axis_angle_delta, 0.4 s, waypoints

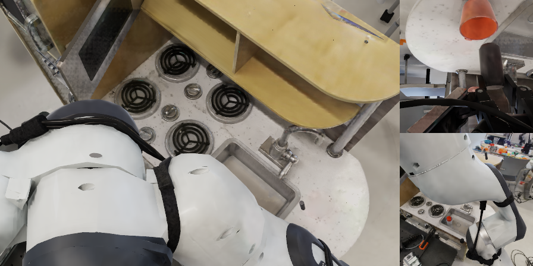R 529 -329 127, 67 32 -67, -43 90 0, 28. Camera 267 -284 1062, 29 29 -91, 71 -71 0

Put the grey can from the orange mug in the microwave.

position: 0.6 7.7 11.8; rotation: 0.23 -0.53 0.82 0.6; gripper: 0.0
